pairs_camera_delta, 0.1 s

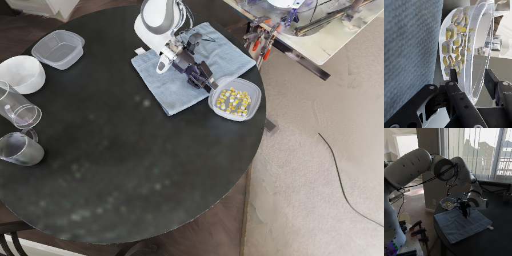R 74 -145 789, 74 66 12, 33 -21 -92, 40. Camera 695, 0 -45 -89

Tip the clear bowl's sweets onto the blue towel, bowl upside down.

position x=+1 y=+0 z=+1 rotation rx=+0.2 ry=-0.1 rz=+0.2 grip=-1
